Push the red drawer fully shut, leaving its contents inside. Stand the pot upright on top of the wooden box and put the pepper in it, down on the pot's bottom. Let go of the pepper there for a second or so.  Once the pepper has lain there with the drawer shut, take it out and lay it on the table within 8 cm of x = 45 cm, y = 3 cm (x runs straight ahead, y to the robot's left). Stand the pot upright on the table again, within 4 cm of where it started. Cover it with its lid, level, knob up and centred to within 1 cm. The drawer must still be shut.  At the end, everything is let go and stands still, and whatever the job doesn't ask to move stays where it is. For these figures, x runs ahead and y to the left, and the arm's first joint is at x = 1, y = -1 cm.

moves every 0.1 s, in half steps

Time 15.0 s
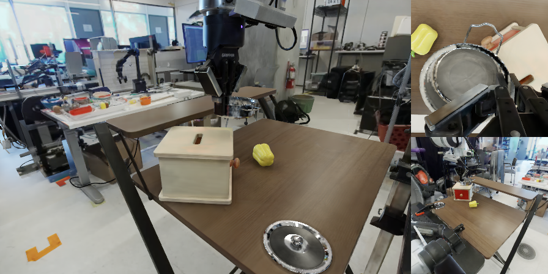C522 R505530355496600497435496425009e598408304

R375514459506504492490
R399524471506504492490
R417532480506504492490
R444538492506504492490
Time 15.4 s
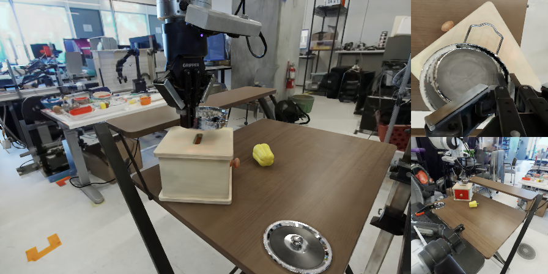C522 R489534348497600497434496425009e590418303

R462538501506504492490
R480532507506504492490
R488524508506504492490
R496514508506504494490
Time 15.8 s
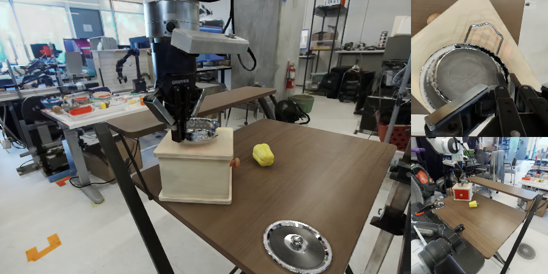C522 R486540347498600498434497425010e587426304

R498508506506504494490
R504510506504504494490
R504510506504504494490
R506510506504504494490
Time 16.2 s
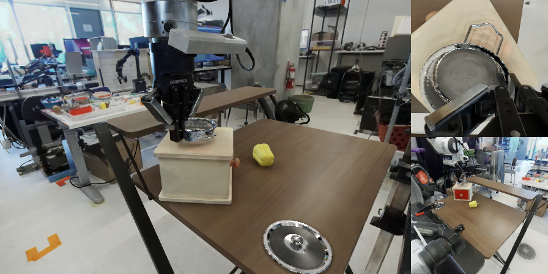C522 R485540348498600498434497425010e587426304

R506510506504504494490
R506510506504502494490
R506510506504502494490
R506510504504502494490
R506510504504502496490
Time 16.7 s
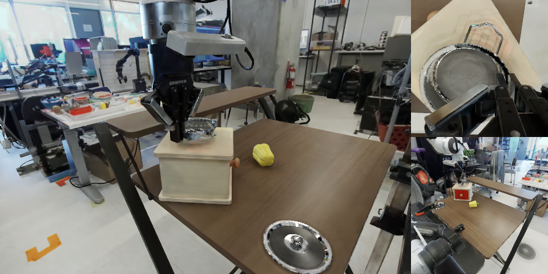C522 R485540348499600499433499425010e587427304

R506508502
R506506500
R506506498
R506506498
R506506498
R506506498
R506504498
R506504498
R506504498
R506504498
R506504498
